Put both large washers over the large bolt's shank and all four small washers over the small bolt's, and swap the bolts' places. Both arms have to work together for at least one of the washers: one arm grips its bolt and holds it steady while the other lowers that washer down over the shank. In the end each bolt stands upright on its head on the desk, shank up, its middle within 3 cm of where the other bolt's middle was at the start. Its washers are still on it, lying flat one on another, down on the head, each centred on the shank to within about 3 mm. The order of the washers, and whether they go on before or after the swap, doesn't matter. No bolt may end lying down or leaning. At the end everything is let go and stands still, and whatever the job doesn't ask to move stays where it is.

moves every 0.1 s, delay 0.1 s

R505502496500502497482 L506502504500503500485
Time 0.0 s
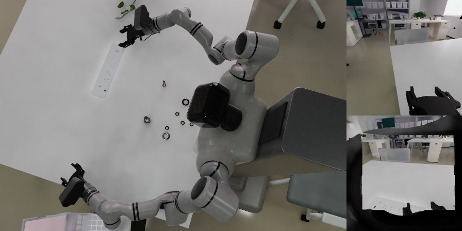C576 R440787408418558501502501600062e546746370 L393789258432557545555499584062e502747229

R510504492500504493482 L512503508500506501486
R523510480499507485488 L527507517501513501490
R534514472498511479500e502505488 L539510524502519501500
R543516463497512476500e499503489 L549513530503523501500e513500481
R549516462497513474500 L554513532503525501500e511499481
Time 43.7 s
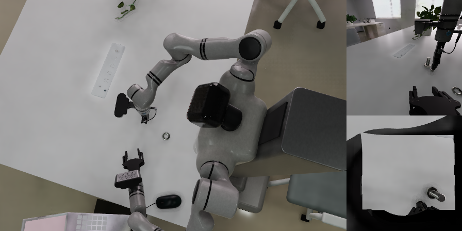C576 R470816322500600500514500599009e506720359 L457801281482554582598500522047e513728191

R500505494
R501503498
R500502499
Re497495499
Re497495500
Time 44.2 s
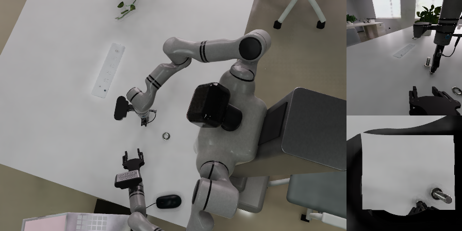C576 R470818320500600500513500599009e506720356 L457801281482554582598500522047e513728191

hold
hold
hold
hold
hold
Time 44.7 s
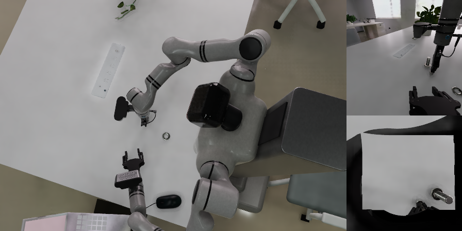C576 R470818320500600500513500599009e505719356 L457801281482554582598500522047e513728191

hold
hold
R500491500500500500517
R500481500500500500517
R500470500500499500514
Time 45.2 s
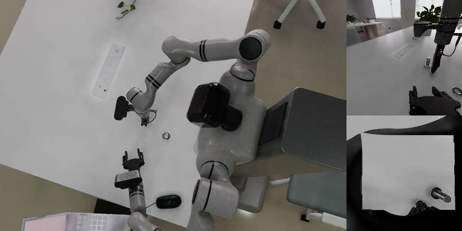C576 R470814320500600500513500599023e505718357 L457801281482554582598500522047e513728191

R499463501
R508475494500500500520
R517489488500500500519
R536506474500499500512
R548516465
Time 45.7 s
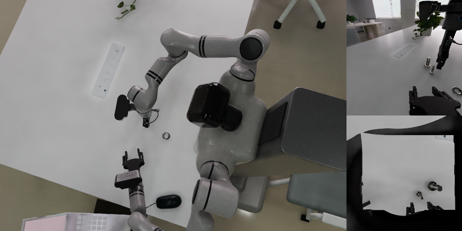C576 R475805316499600500514500599043e504715359 L457801281482554582598500522047e513728191

R552529462
R545537466
R530530477e505512482
R517520486e500502489
R502508497
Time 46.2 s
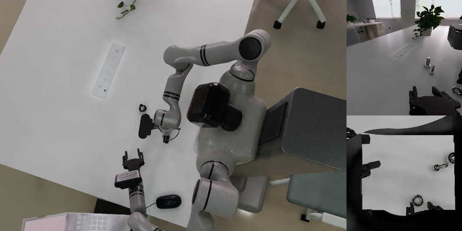C576 R495818302500600500513500599043e507723352 L457801281482554582598500522047e513728191

R502502497
R501500498
R501500498
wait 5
R498504500
R496507500
R498508500
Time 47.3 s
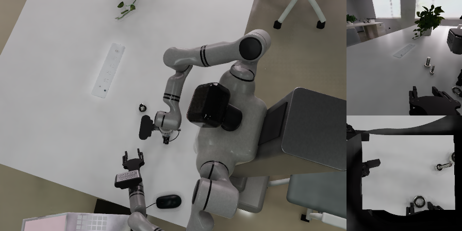C576 R494820301500600500513500599043e507723350 L457801281482554582598500522047e513728191

R500508500e497495496
R500506501e495493496
R498503501
R498502502501500500482
R499501502501500500482
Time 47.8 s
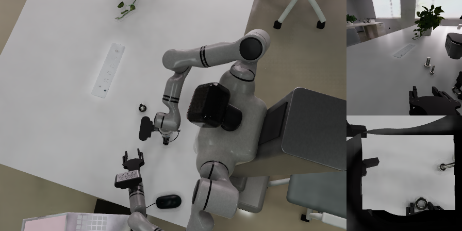C576 R494823301500600500513500599041e506721349 L457801281482554582598500522047e513728191

R499501501500500500488
R500501502500500500491e495492499
R497491505500500500491e491485503
R494482507500500500491
R480463522
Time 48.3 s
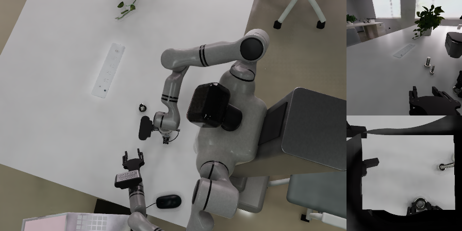C576 R494821301501600499512501599035e504718350 L457801281482554582598500522047e513728191

R470450536
R456458551
R453471555
R455486556502503501490
R458496553501503501490
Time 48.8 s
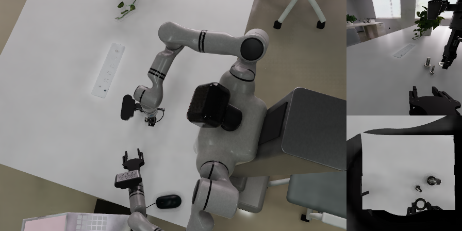C576 R476803320500600499511501599035e501706364 L457801281482554582598500522047e513728191

R471503538
R481506525
R493507509
R499507503
R502505499
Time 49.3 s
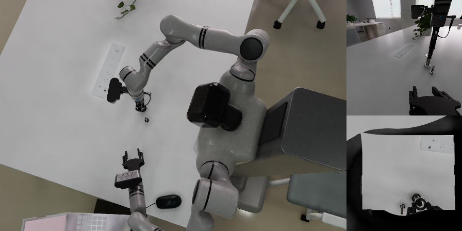C576 R465804334499600500513500599035e502705368 L457801281482554582598500522047e513728191

R501503502
R500501502
R500501502
R501501502
hold
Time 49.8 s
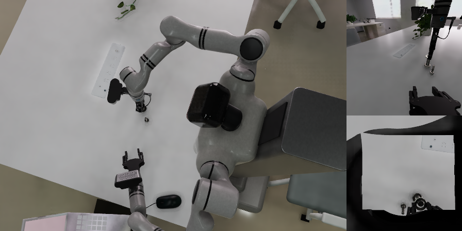C576 R465805334499600500513500599035e502706368 L457801281482554582598500522047e513728191

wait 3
R501501501
R501501502
R500502502
R500503501
R500505500
R500507500
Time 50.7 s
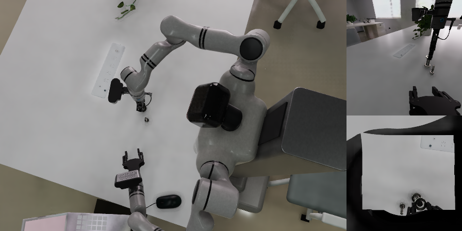C576 R465806334499600500513500599035e503706368 L457801281482554582598500522047e513728191

R500506500
R501503500
hold
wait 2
R500504499
R500509500
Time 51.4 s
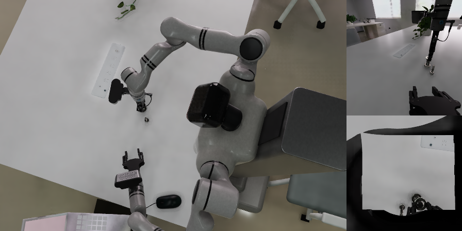C576 R465808335499600500513500599035e503707368 L457801281482554582598500522047e513728191

R500513500
R500514499
R501511499
R501508499
R498504500500500499514
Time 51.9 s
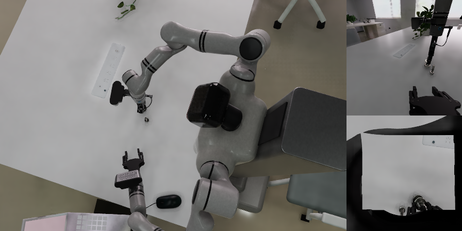C576 R465814334499600500513500599035e503710366 L457801281482554582598500522047e513728191

R496502499500500499508
R497500498500500500471
R500499497500499500464
R500499498500500500477
R499499499500500500490
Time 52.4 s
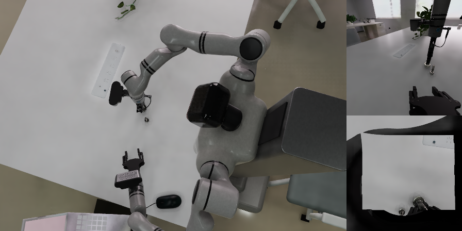C576 R465815335500600500513500599019e503711364 L457801281482554582598500522047e513728191

R500499499500500500490
R500499499500500500490
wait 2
R502493503
R504486505
R515489521
R526495535
R535500550
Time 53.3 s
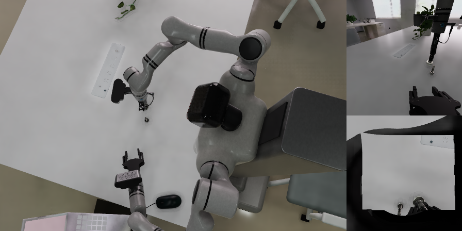C576 R469810338500600500512500599019e506708372 L457801281482554582598500522047e513728191

R537500554
R538501553e541501550
R536502551e544501543
R527507536
R517510523
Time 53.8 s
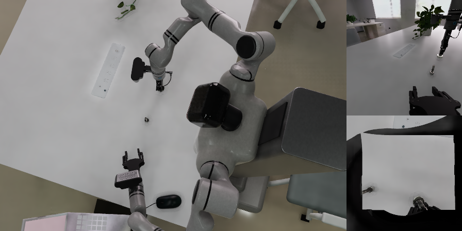C576 R487811361500600500513500599019e521708394 L457801281482554582598500522047e513728191

R506509507
R502507503
R500504501
R501503500
R501502500
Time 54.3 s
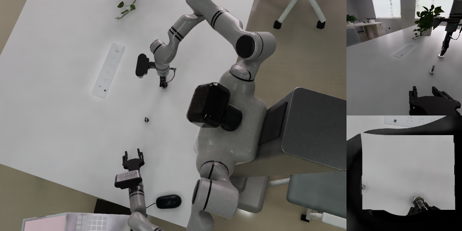C576 R490814365500600500513500599019e525708397 L457801281482554582598500522047e513728191

hold
hold
hold
R500494500500500500526
R500487500500500500526
R502472500500500500520
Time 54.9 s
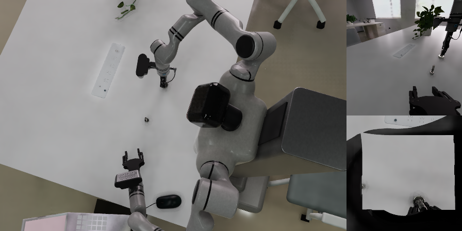C576 R490813365500600500513500599032e526708397 L457801281482554582598500522047e513728191

R504461501
R515465500
R526473500
R527487500
R519496502e514501508
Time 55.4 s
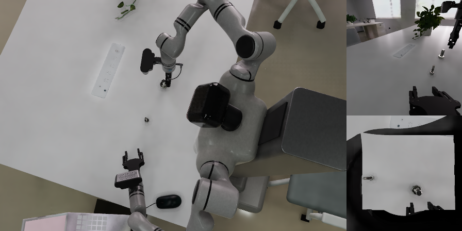C576 R497799363500600500512500599044e528699402 L457801281482554582598500522047e513728191

R510500502e509504504
R504500501
hold
hold
hold
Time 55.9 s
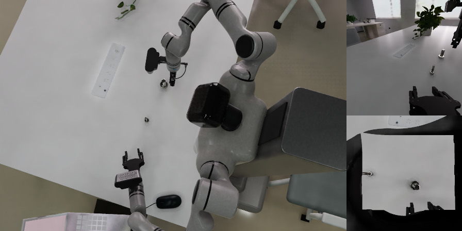C576 R501798363500600500513500599044e531699403 L457801281482554582598500522047e513728191

hold
hold
hold
hold
hold
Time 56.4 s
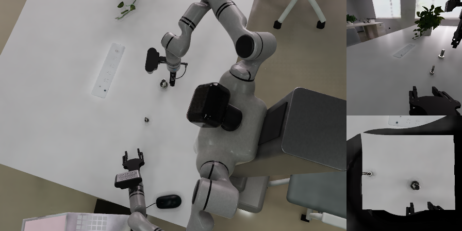C576 R501798363500600500513500599044e531699403 L457801281482554582598500522047e513728191

hold
hold
hold
hold
hold
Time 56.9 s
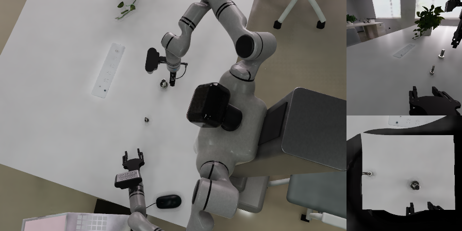C576 R501798363500600500513500599044e531699403 L457801281482554582598500522047e513728191

done
